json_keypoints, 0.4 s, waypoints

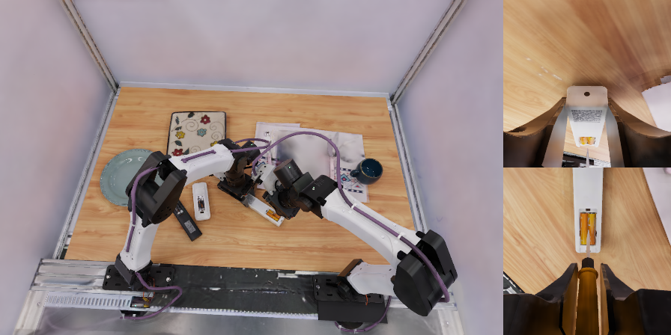R 202 -101 105, 24 38 -89, 84 -54 -1, 18. L 266 -1 16, -7 -9 -99, 84 -54 -1, 35. Camera -106 -17 937, 47 1 -88, 4 -100 1
{"right": {"points": [173.9, -147.7, 212.3, 186.6, -91.3, 105.4, 218.1, -111.6, 105.0]}, "left": {"points": [274.4, 9.9, 135.1, 289.4, -15.4, 15.5, 243.1, 14.4, 16.1]}}

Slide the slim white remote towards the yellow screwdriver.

{"right": {"points": [172.9, -151.5, 207.7, 191.5, -100.2, 100.4, 208.3, -111.0, 99.9]}, "left": {"points": [273.5, 9.7, 135.6, 283.9, -12.0, 16.0, 247.2, 11.6, 16.5]}}
